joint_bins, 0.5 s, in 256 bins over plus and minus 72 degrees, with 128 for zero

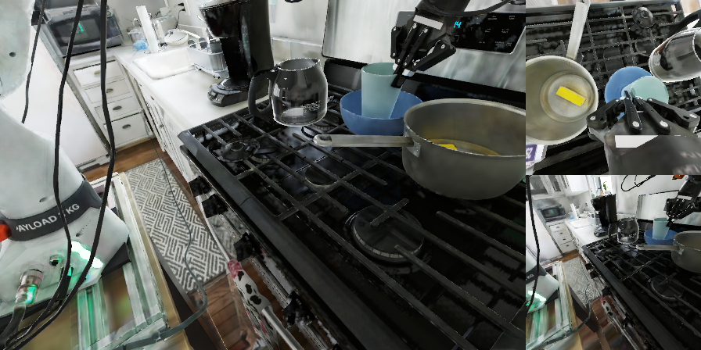R joints -18 45 1 -61 4 85 -5, 634 -166 159, -34 20 -92, 23 97 13, 5. Camera 152 -463 356, 36 70 -61, 83 -54 -13

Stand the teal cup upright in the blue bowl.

128 128 128 128 128 128 128 1
